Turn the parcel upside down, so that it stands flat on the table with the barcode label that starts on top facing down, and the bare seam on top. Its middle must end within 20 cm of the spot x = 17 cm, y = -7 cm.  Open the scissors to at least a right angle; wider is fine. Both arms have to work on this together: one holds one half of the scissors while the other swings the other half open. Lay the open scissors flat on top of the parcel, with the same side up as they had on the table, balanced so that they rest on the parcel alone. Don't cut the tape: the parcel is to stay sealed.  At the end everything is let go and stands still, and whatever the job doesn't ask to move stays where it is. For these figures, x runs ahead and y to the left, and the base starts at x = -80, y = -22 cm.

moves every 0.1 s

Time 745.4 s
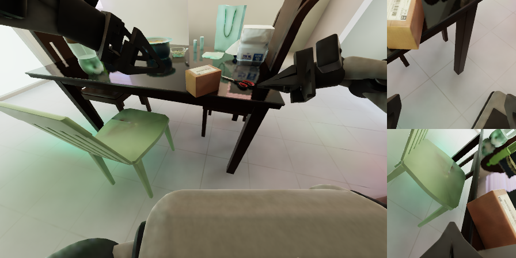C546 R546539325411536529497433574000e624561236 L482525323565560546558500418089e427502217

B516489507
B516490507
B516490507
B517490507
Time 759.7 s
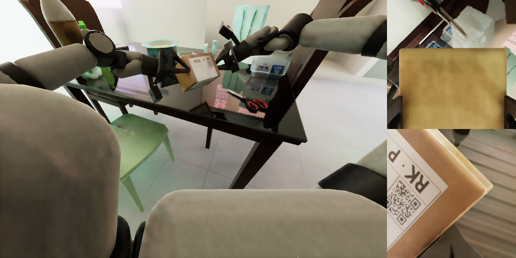C546 R517547380419555519509479597000e597515290 L491546361587539531450567555079e415527274

R492504504499499503500 L504510504512502515500e500514506
R492504504499499503500 L504511505512501515500e499517506
R492505503500498503500 L504516502510501514500
R492510501499498502500 L505519501509501515500
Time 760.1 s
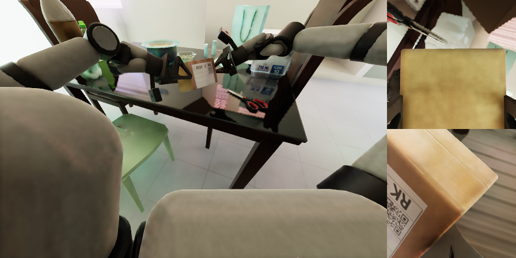C546 R517551383418554518510482598000e595517292 L491550362576552538438544565080e414530276

R492508501499498503500 L503515502510500516500
R491506501499498503500 L503515502510500516500
R492508500499498503500 L503512502511500516500e501505502
R492510499498497502500e494500505 L503512502511499516500e501505502
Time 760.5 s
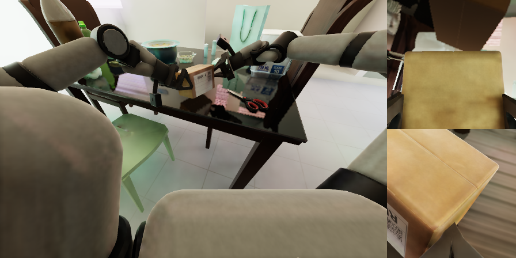C546 R516555384416552517510485598000e594519294 L490556363561564546430517569080e414530276

R493510499498498502500e494499505 L505512501510499515500
R493510498498498501500 L505512501510499515500
R493507498 L504512499506499508500
R494506499501498502500 L504508499
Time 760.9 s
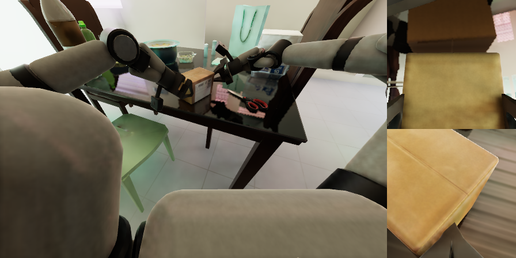C546 R515560385416552515510487599000e593520296 L490561363548569554427497568080e415531276

R495505499 L503506500
R496505499 L504505500
R498504500 L504504499
R499504501e496496502 L503505498e500496497
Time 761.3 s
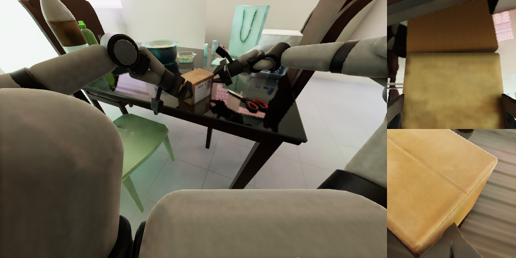C546 R515561385415551514509487599000e593520296 L490563363548568555427497568080e414531275

R500506502e495496503 L503505498e500495497
R500505501 L502506497
R501506501 L500507497
R502506501 L501506497
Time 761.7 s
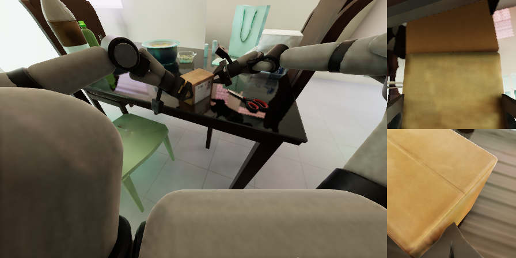C546 R515562385415551514508486599000e592519297 L490563363549567556427497568079e414530274

R502504501 L501506497
R502504501 L502506497
R502504501 L502506497
R502504501 L502506497
R502504501 L501505497
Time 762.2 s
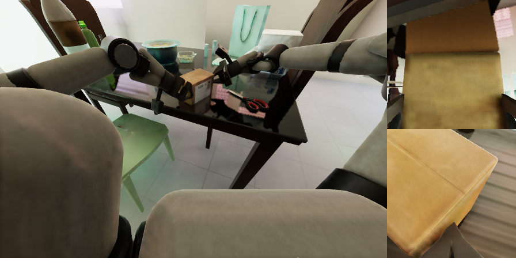C546 R515562385415551514508486599000e592519297 L490563363549567556427497568079e414530274

R502504501 L501505498
R501503500 L501505498
R501502500 L501505498
R501502500 L501505498
L501505498
L501505498
L501505497
L501505497
L501505498
L500505498
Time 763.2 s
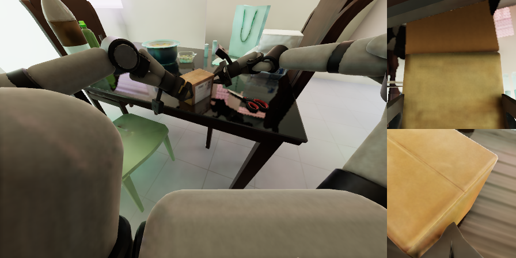C546 R515562386415551514508486599000e591520297 L490563363549566556427497568079e414530274

R502500502500500500490 L499505498499501500514
R504500504 L498505498498501500511
R505499506 L495502494498500500507
R506496507 L491494494
